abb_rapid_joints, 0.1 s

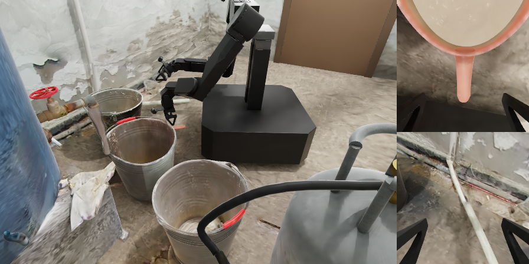R joints -7 8 1 -87 1 -1 35, 616 -266 313, 85 -10 -52, -3 -99 15, 99. L joints 34 -5 -66 57 71 61 -57, 497 49 151, -12 -4 -99, 31 -95 0, 99. Torso joints 300. Base. Camera 273 1354 956, 3 -82 -56, -100 -4 0
T_ROB_R: MoveAbsJ [-6.8,7.9,0.6,-86.7,0.6,-1.1,35.2], vmax, fine, tool0;
T_ROB_R: g_MoveTo 99.3;
T_ROB_L: MoveAbsJ [34.0,-4.6,-66.0,56.6,71.2,60.6,-56.9], vmax, fine, tool0;
T_ROB_L: g_MoveTo 99.0;
Set_torso [300.0];
Set_base [0.0,0.0,0.0];

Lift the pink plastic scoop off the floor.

T_ROB_L: g_MoveTo 96.5;
